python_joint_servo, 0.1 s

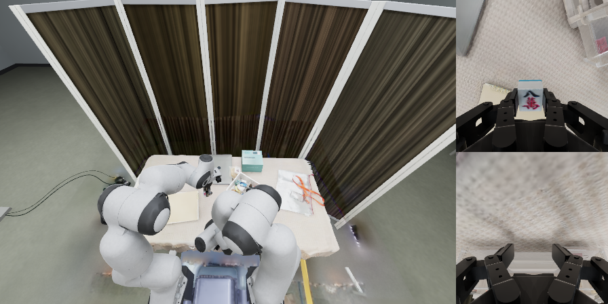R joints 51 13 1 -157 -79 137 -60, 280 -62 25, 53 -41 -75, 61 79 0, 54. L joints -1 6 -20 -137 9 137 -11, 452 86 137, -5 9 -99, -88 -47 0, 30. Camera -118 -63 1147, 68 1 -74, 1 -100 0
right.servo_j([0.887, 0.221, 0.023, -2.744, -1.377, 2.389, -1.047])
right.gripper.move(0.054)
left.servo_j([-0.019, 0.106, -0.346, -2.385, 0.152, 2.400, -0.193])
left.gripper.move(0.030)

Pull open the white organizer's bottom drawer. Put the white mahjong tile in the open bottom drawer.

right.servo_j([0.884, 0.220, 0.020, -2.745, -1.378, 2.391, -1.051])
right.gripper.move(0.056)
left.servo_j([-0.019, 0.106, -0.348, -2.386, 0.154, 2.400, -0.193])
left.gripper.move(0.000)
